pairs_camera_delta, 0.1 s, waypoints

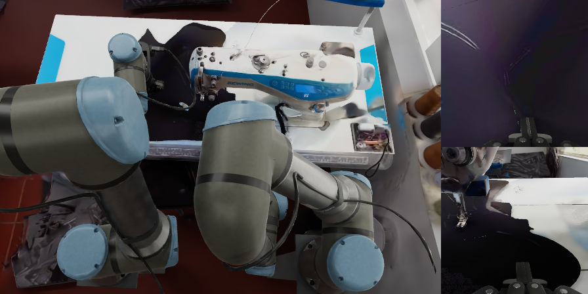R 29 -61 1042, 4 -74 67, 100 5 0, 0. L -241 -182 1085, -1 17 99, 100 5 1, 0. Camera 967, 2 -36 -93

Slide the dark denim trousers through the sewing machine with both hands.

R: position x=+0 y=-5 z=+4 rotation rx=+0.0 ry=+0.1 rz=+0.0 grip=+1 | L: position x=+0 y=-6 z=+2 rotation rx=-0.1 ry=+0.0 rz=+0.0 grip=+1
